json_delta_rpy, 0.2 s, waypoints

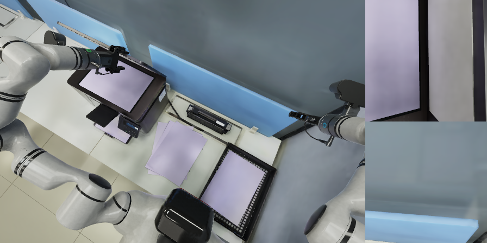R 532 -216 413, 46 12 -88, 15 -99 -6, 62. L 401 437 463, 66 0 -75, 75 -1 66, 52. Camera 132 38 1003, 29 16 -94, 49 -87 0

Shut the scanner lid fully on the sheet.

{"right": {"position": {"x": 5.4, "y": 8.9, "z": -58.1}, "rotation": {"roll": -0.3, "pitch": 1.5, "yaw": 1.0}}, "left": {"position": {"x": -38.5, "y": 5.6, "z": -29.7}, "rotation": {"roll": -0.2, "pitch": -1.1, "yaw": 0.5}, "grip": 0.64}}
